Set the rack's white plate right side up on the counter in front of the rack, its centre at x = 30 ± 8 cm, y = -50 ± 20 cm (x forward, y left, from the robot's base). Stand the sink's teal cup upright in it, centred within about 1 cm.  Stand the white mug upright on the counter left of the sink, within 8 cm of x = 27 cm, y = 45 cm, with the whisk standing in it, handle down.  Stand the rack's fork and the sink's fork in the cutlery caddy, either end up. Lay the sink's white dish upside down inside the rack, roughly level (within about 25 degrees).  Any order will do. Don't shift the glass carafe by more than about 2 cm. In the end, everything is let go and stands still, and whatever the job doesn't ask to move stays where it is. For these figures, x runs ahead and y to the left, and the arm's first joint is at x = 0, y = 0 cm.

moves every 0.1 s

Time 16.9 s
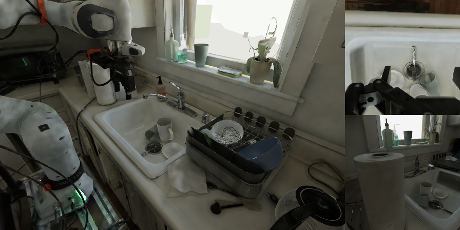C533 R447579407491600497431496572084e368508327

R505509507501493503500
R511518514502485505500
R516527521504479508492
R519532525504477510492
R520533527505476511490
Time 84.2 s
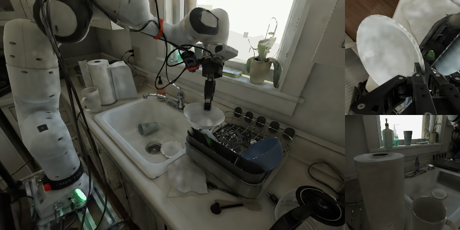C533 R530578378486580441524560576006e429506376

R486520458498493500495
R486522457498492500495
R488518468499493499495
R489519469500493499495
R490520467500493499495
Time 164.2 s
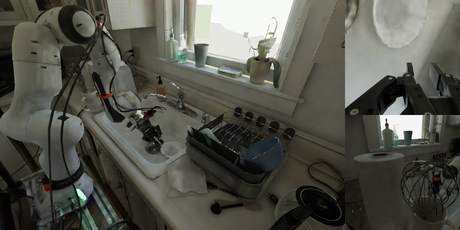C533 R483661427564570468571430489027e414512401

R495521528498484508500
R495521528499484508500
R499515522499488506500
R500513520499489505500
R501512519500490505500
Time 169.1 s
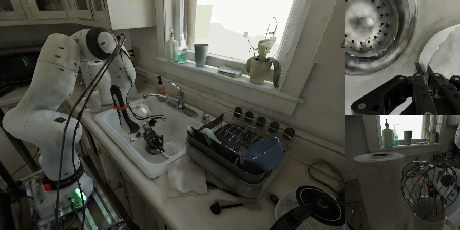C533 R486685437558580482582444512005e424527414

R498454492
R497434489
R495420485
R493433485
R491452485
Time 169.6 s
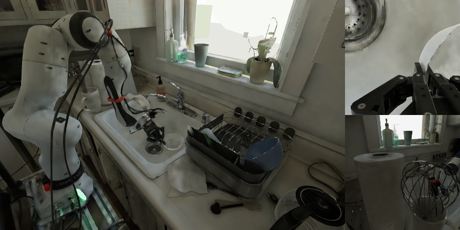C533 R487668437558580484581443511005e421516404

R490472486
R492485487497501500496
R494490489496501500496
R496492493
R498493498
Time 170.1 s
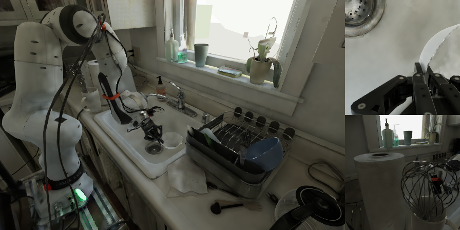C533 R485664433558580481582444512005e419512398

R500495500
R501497501
R502499501
hold
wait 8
R506489501508502497496
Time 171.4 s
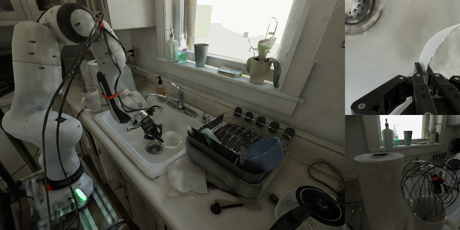C533 R485663433558579481582443512005e418510397

R511476500516504494496
R515464501523505491496
R513456499527506491496
R509453498528506492496
R507452497529506493496
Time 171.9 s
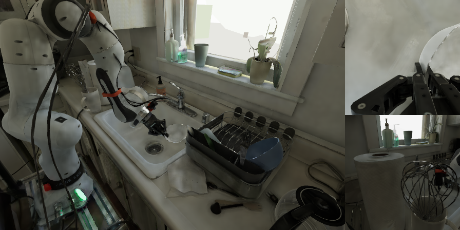C533 R493650433567574496573433492005e417506388

R507453497529506493496
R507453496529506493496
R509454496529507492496
R511453496528507491496
R513453496528508489496
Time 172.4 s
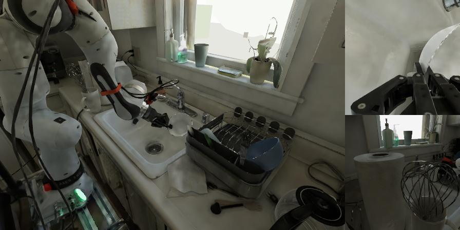C533 R499634433576564512564432463005e413500372

R514453496527508489496
R516453497527508488496
R517454497526508488496
R519454497526509488496
R520455498526509488496
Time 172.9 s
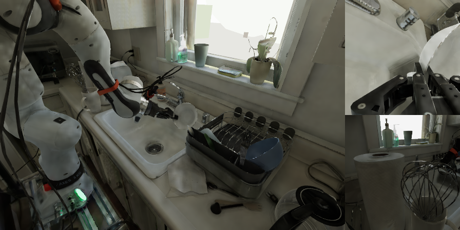C533 R506620432585548519549437439005e410498363

R521456498525510488496
R522457499525510487496
R523457500524511487496
R523458503524510486496
R524459506524511486496
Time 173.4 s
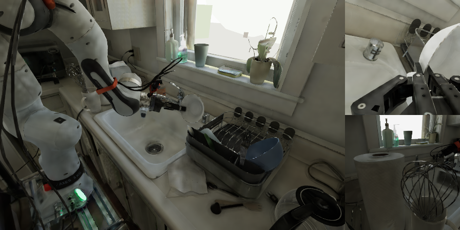C533 R516603429596527513525452416005e409498360

R527459508524511486496
R530462508524512488496
R533467507525512489496
R536473506525512490496
R538477505526511490496
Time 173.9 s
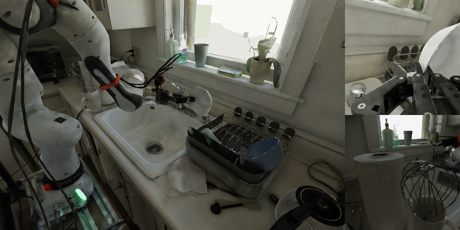C533 R527589427599510501504476403005e410498362

R540482503527510492496
R542485501528509493496
R542489498527508494496
R541491497526507495496
R541494496526505496496
